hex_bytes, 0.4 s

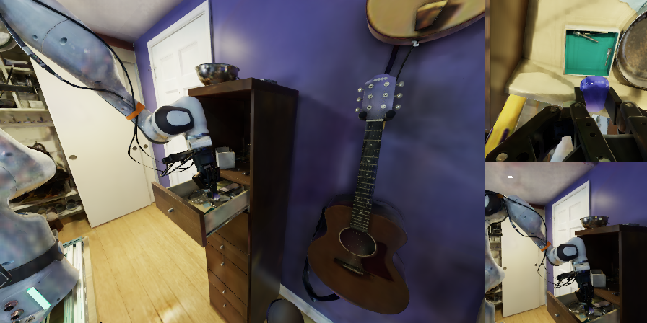R -111 282 512, 23 96 -17, 41 7 91, 26. Camera 489, 0 30 96, 100 0 0

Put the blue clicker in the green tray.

8048008077F97F27FEFF9
